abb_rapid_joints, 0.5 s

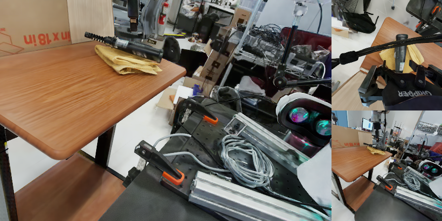R joints -9 39 -4 -89 -8 118 -42, 633 -181 105, -21 -13 -97, -57 82 1, 80. Camera 222 436 279, 28 -81 -52, -84 -47 28
MoveAbsJ [-9.1,39.0,-4.5,-88.6,-7.9,117.7,-42.1], vmax, fine, tool0;
g_MoveTo 79.9;

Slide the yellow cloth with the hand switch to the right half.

MoveAbsJ [-8.8,36.5,-5.0,-90.4,-9.0,116.5,-42.3], vmax, fine, tool0;
g_MoveTo 79.1;
